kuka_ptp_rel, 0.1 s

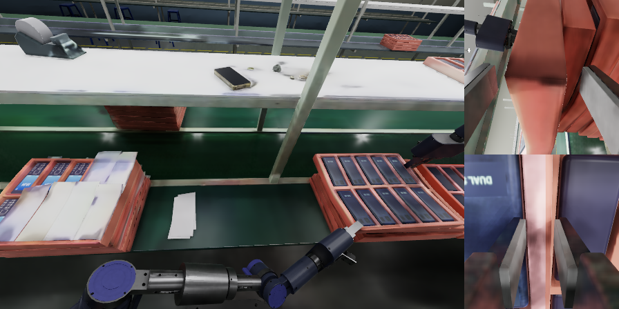R joints 142 -48 -57 -54 0 113 -37, 604 -752 239, 11 0 -99, 1 -100 0, 18. L joints 38 110 14 -44 66 35 -50, 365 -370 226, 45 -89 -3, -9 -1 -100, 53. Camera 203 37 754, 67 -8 -74, -6 -100 5

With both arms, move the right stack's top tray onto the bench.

R: GRIP(9.4)
L: PTP_REL {A1 -0.05, A2 0.18, A3 0.09, A4 0.34, A5 0.10, A6 -0.06, A7 -0.29}
L: GRIP(52.1)
